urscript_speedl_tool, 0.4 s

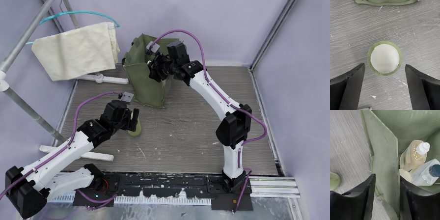R -55 635 586, -76 46 46, 48 -9 87, 33. L -163 747 404, 24 63 74, 95 0 -31, 70. Camera 909, 0 86 52, 100 0 0

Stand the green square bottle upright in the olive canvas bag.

speedl(in_tool([0.000, 0.000, 0.000, 0.00, 0.00, 0.00]), a=5) # right
rq_move(155) # right
speedl(in_tool([-0.011, 0.001, 0.027, 0.00, 0.00, 0.00]), a=5) # left
rq_move(52) # left
